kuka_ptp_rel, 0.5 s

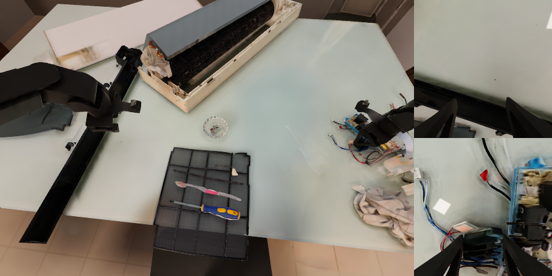R joints -55 56 93 -45 -68 36 37, 534 -515 27, 9 6 -99, 55 -84 0, 47. L joints 53 -53 -73 87 34 -45 -55, 544 305 116, 22 1 -98, -97 -5 -22, 60. Torso joints 20. Base. Camera 216 27 582, 50 0 -87, 0 -100 0

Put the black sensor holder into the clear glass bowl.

R: PTP_REL {A1 3.16, A2 4.42, A3 -1.93, A4 -3.25, A5 2.05, A6 0.15, A7 -13.50}
R: GRIP(41.4)
L: GRIP(60.1)
